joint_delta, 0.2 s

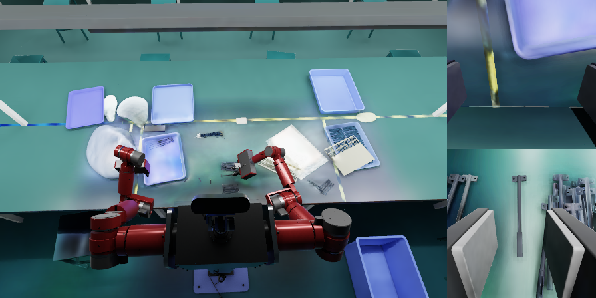R joints 144 -107 87 37 -149 85 -80, 434 -96 54, -4 62 -78, 100 8 1, 31. L joints -116 -90 106 -116 -10 138 -22, 387 429 157, 3 -1 -100, -1 -100 1, 78. Camera -139 6 1376, 48 -3 -88, -4 -100 1

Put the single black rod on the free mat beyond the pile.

R500517493450535469463498
